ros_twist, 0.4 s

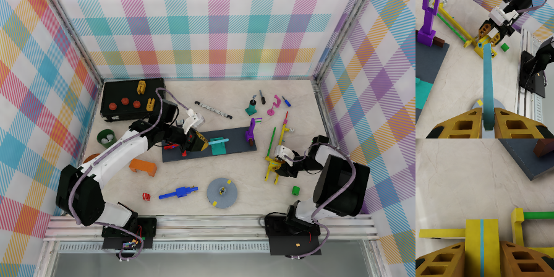R 231 -271 45, 24 66 -71, 94 -34 0, 24. L 244 16 219, -3 -87 -49, -85 -24 47, 8. Camera -163 1 960, 50 1 -87, -1 -100 -1

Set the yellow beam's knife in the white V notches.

right_twist: {linear: {x: -0.003, y: 0.001, z: 0.074}, angular: {x: 0.00, y: 0.00, z: 0.00}}
right_gripper: {position: 0.000}
left_twist: {linear: {x: 0.008, y: -0.064, z: -0.004}, angular: {x: -0.01, y: -0.02, z: -0.05}}
left_gripper: {position: 0.000}
